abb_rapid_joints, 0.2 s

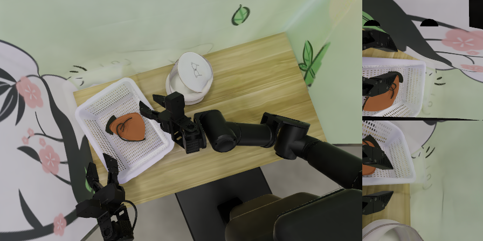R joints -31 -2 57 -100 -69 21 -62, 483 192 129, 74 39 -55, 20 -91 -37, 52. L joints 44 11 47 -149 48 46 2, 343 433 135, 86 15 -48, 22 -97 9, 54. Camera 284 142 839, 12 -5 -99, -38 -93 0
T_ROB_R: MoveAbsJ [-31.5,-2.1,57.5,-100.1,-68.9,20.9,-62.1], vmax, fine, tool0;
T_ROB_R: g_MoveTo 51.8;
T_ROB_L: MoveAbsJ [44.2,10.9,46.8,-148.7,48.4,46.4,2.3], vmax, fine, tool0;
T_ROB_L: g_MoveTo 53.6;

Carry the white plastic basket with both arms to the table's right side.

T_ROB_R: MoveAbsJ [-33.2,-2.2,62.7,-95.6,-69.5,14.7,-60.4], vmax, fine, tool0;
T_ROB_R: g_MoveTo 50.6;
T_ROB_L: MoveAbsJ [45.5,10.5,41.8,-145.5,44.0,41.1,1.3], vmax, fine, tool0;
T_ROB_L: g_MoveTo 54.9;
